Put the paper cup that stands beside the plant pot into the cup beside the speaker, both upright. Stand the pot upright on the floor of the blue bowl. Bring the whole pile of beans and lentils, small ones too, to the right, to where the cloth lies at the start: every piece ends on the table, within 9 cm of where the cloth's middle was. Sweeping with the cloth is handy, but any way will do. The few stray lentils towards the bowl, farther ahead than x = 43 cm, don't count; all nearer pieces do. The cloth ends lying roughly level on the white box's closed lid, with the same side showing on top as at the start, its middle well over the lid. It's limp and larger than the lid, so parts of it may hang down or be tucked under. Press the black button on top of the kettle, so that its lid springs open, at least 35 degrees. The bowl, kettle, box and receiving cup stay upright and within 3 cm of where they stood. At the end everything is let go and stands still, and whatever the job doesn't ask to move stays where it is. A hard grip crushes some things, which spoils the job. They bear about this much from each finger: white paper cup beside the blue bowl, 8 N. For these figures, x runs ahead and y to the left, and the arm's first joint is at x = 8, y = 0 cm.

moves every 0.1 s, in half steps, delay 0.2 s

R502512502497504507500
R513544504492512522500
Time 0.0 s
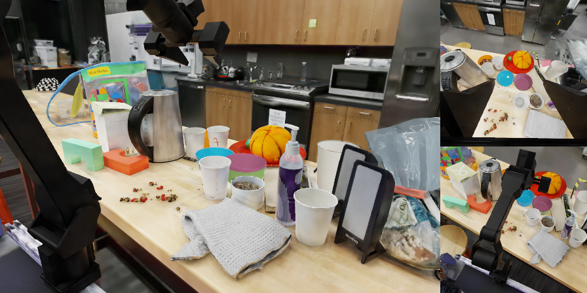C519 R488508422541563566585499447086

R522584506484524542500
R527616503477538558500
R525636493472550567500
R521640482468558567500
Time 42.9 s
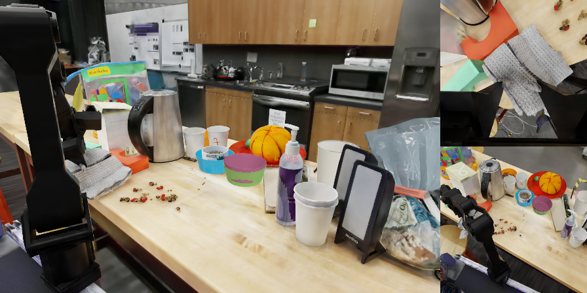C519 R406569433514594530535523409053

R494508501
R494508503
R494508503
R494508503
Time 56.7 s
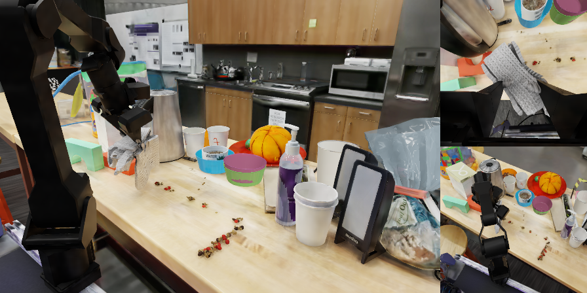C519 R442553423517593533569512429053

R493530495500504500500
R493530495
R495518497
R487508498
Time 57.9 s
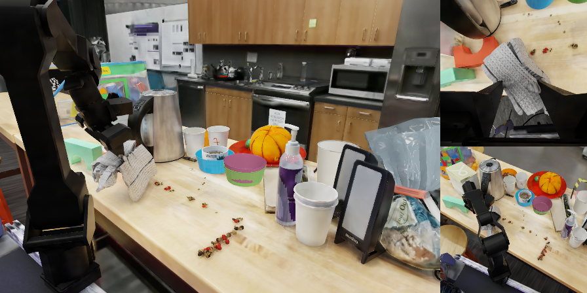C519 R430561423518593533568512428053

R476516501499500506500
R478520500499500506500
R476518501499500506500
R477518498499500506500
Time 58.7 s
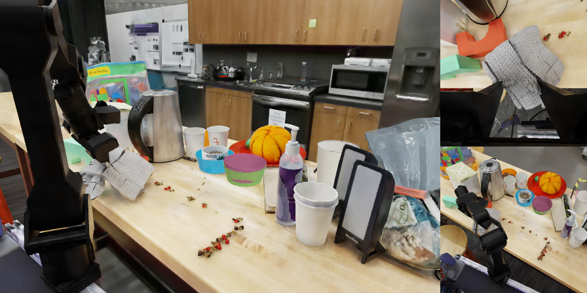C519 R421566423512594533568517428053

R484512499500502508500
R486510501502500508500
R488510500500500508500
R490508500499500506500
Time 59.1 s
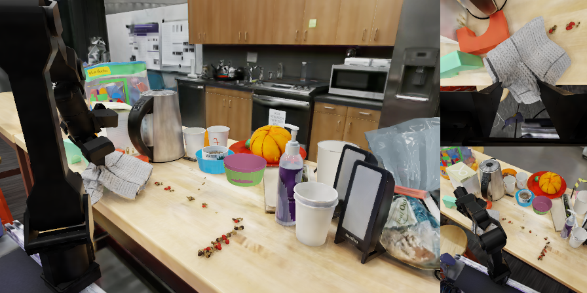C519 R418567423507594533566521428053

R490506500499500506500
R490508500
R492506500501500504500
R493508497
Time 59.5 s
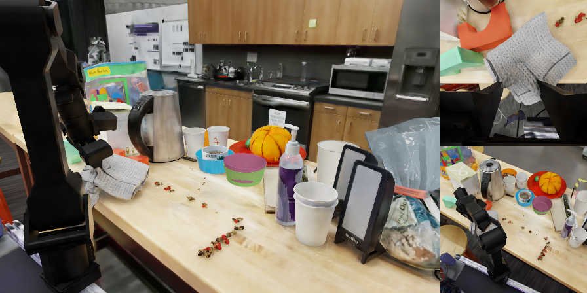C519 R416568423503594533565523428053

R496508499
R496508499
R496508501
R496510499
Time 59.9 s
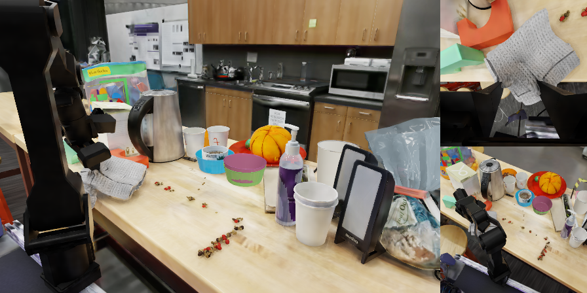C519 R415570423502594534565525428053

R494508499
R496510499
R496510499
R496510499
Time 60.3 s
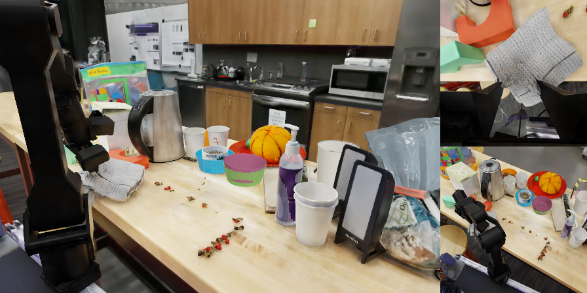C519 R414571423502594534565524428053

R498506500
R500504500
hold
hold
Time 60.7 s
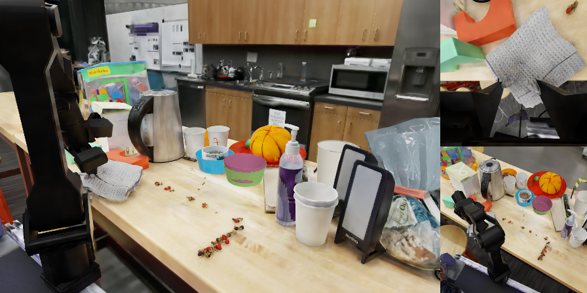C519 R413572423502594534566524428053

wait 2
R506498499491498506500
R512494498482496510500
R514492497480494512500
R506496499489494508500
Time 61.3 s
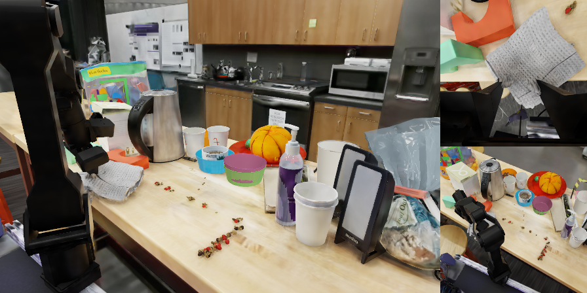C519 R414572423498596528565522427053

R508500498495498505500
R510500500
R512500500496498501500
R510500500
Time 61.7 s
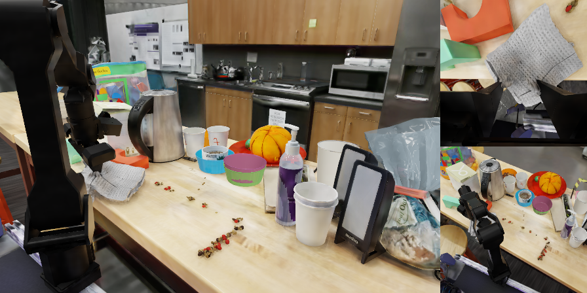C519 R417571423494597523565521427053

R508500498496498503500
R508502498
R508500500
R510500500496500501500
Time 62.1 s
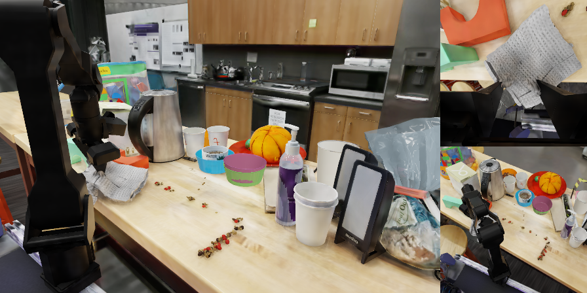C519 R418571423493598520566520428053

R508500500
R508500498
R508500498498500502500
R510500498496498503500
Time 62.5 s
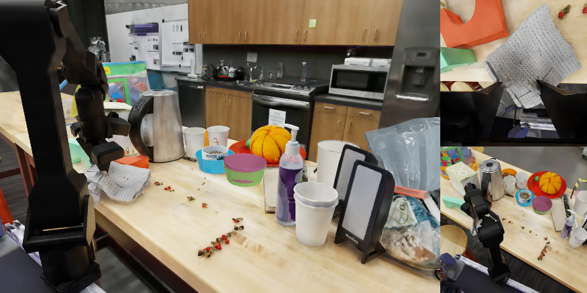C519 R420571423493598519566519427053

R508500498
R508500500498500502500
R504502499
hold
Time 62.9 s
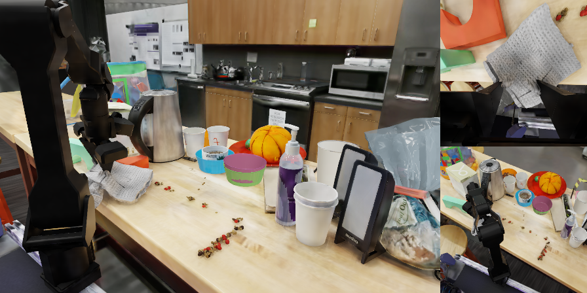C519 R422571423491598517566519427053

hold
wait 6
R513500502498502500500
R524498506500506500500
R530500508500510500500
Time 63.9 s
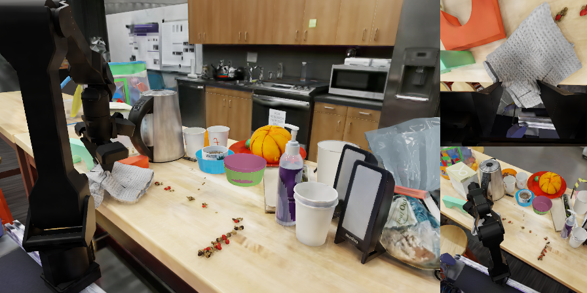C519 R423571423490598517565519427053

R530500506500508500500
R530498508500508500500
R528500507500508500500
R519500504500506500500
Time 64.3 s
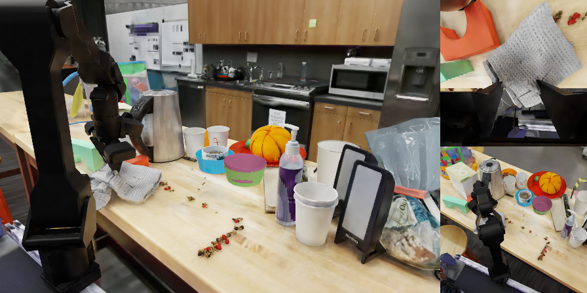C519 R429571424491598517561519423053

R520500506500510500500
R526498509500514500500
R529498513500516500500
R529500511500516500500
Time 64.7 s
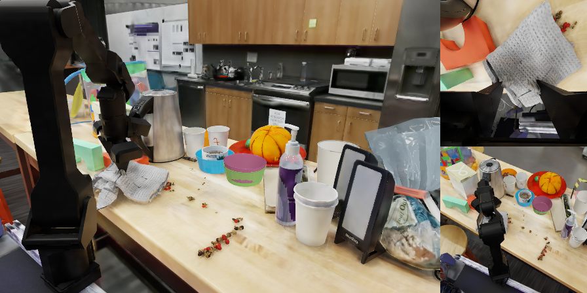C519 R433571426492598518556519419053

R526500509500514500500
R526500507500514500500
R528500509500516500500
R530500508500518500500
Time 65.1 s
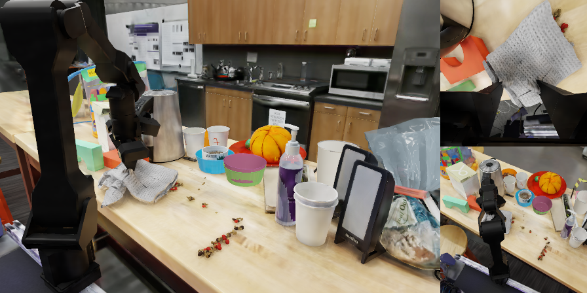C519 R438571427494598518547519414053

R530500506500516500500
R526498507502514500500
R527498505502514500500
R529500503500516500500
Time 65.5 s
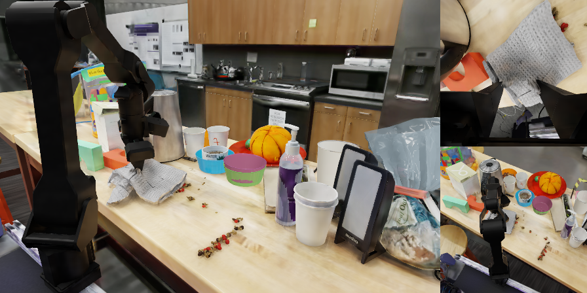C519 R444571429496598519537519409053

R531500502500518500500
R531500504500516500500
R527500503500514500500
R527498501500514500500
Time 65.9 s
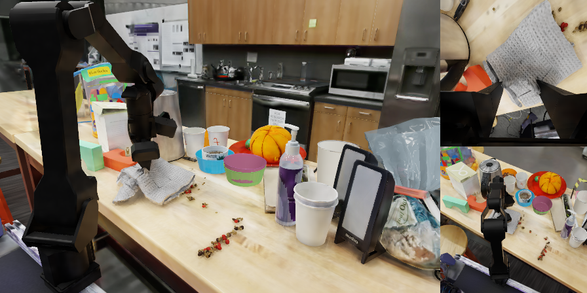C519 R449571430498598519527519406053

R529500501500516500500
R533500500500518500500
R530500498500516500500
R526498499500514498500
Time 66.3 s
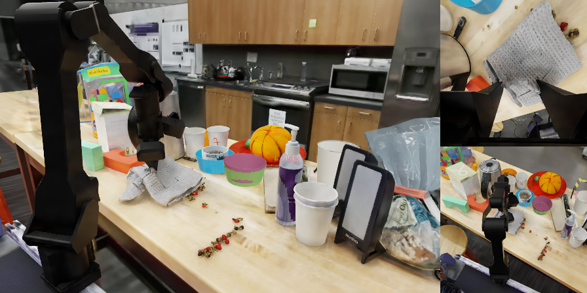C519 R455571430500598519517519403053

R526500497500514500500
R530500496500516500500
R531500494500516500500
R532500496500516500500
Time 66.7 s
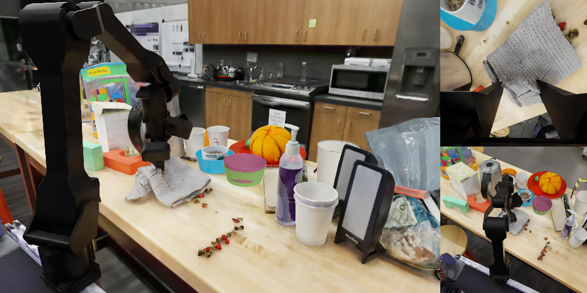C519 R461571429502598519507519402053

R528500497500514500500
R527498495500516500500
R527500493500516500500
R529500490500516500500
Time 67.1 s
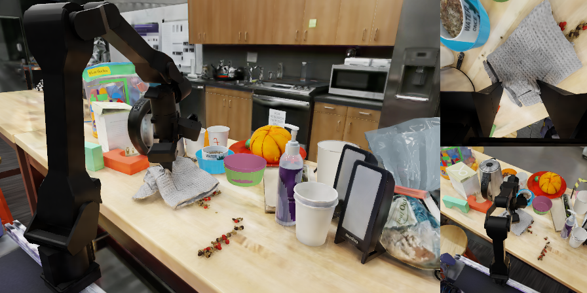C519 R466571429504598519497519402053

R529500490500516500500
R527500491500516500500
R525500491500516500500
R526500489500516500500
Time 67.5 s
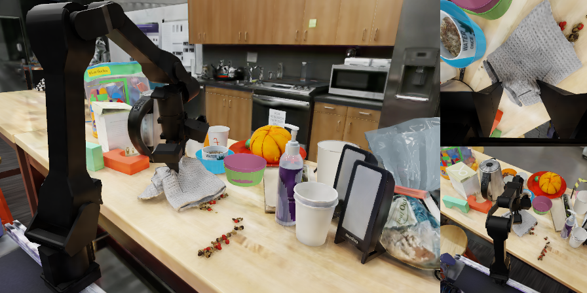C519 R471571427506598518486519403053

R528500488500516500500
R528500488500516500500
R524500489500514500500
R524500487500514500500
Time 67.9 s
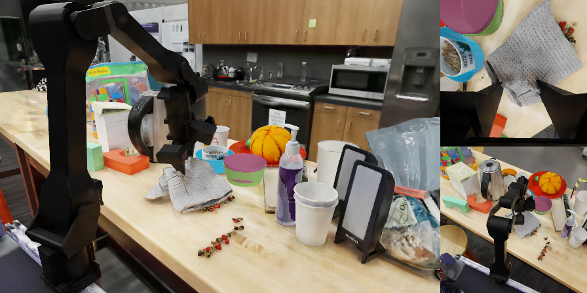C519 R477571425508598517475519405053

R526500485500516498500
R527500483500516500500
R527500481500516500500
R524500485500514500500
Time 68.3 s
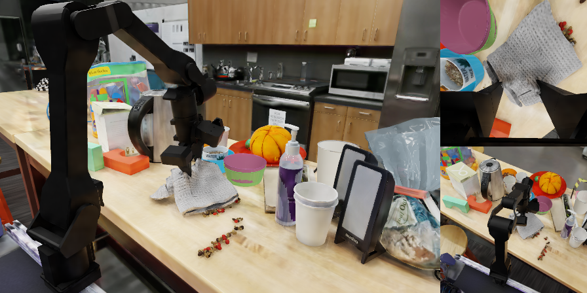C519 R481571422510598516467518408053

R521500484500516500500
R521500482500516500500
R522502479500516500500
R524500479500516500500
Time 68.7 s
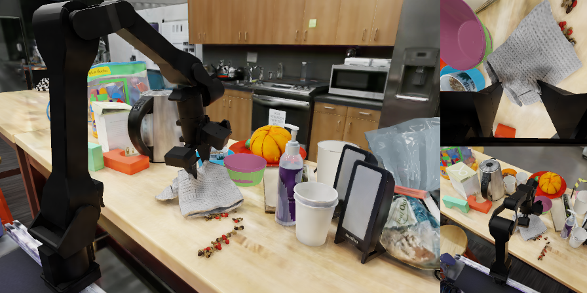C519 R486571419512598515456518412053

R519500482500514500500
R519500480500514500500
R516500477500512500500
R517500474500512500500
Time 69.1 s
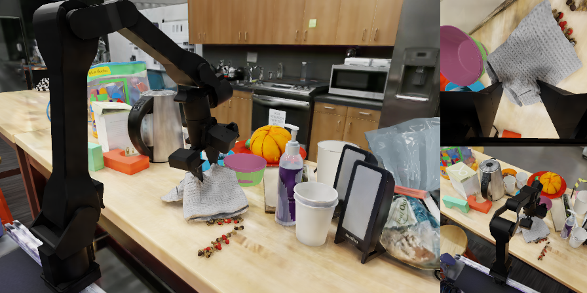C519 R490571415513598513448518417053

R517500474500512500500
R513500483500508500500
R509498482
R506500476500504498500
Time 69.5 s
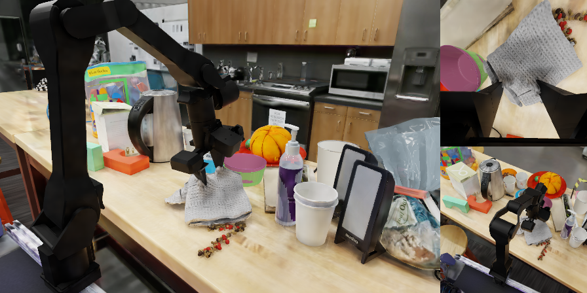C519 R493571411514598513442518421053

R504500479
R502492481
R504482481
R503484483
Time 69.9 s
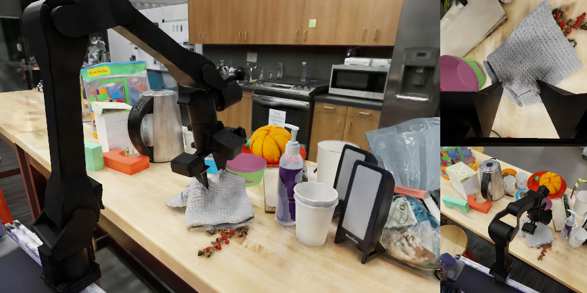C519 R494570407515598512440519422053

R501480494
R502472500496500501500
R500468500494500499500
R500470500
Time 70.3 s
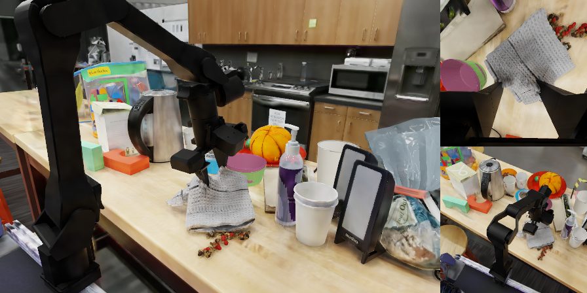C519 R495566405515598511440518422053

R500470500496500499500
R500476502
R500478500494500499500
R500476502492500500500
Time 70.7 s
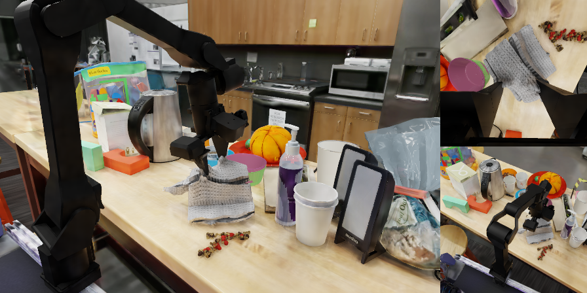C519 R495560405515599508440516421053

R500470502491500498500
R500470502491500498500
R498470502489500498500
R501470504490502500500
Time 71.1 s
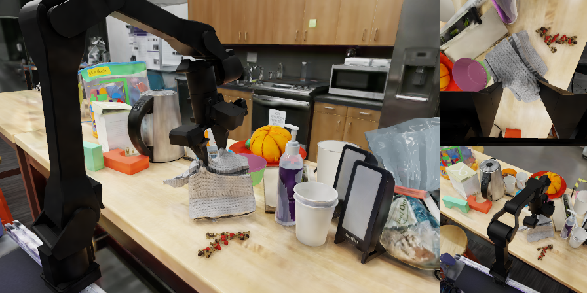C519 R495555405516599503441512420053

R500470502492500500500
R500472502491500498500
R500484502
R500494502
